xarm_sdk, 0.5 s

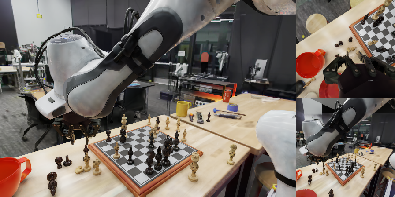R 540 305 134, 33 -16 -93, -54 -84 -5, 39. Camera 28 472 418, 72 -65 -25, -66 -75 5
arm.set_servo_cartesian([540.1, 305.3, 134.3, -176.9, -21.4, -33.6])
arm.set_gripper_position(388)

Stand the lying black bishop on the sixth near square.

arm.set_servo_cartesian([499.8, 372.4, 115.8, -178.3, -26.1, -16.9])
arm.set_gripper_position(383)
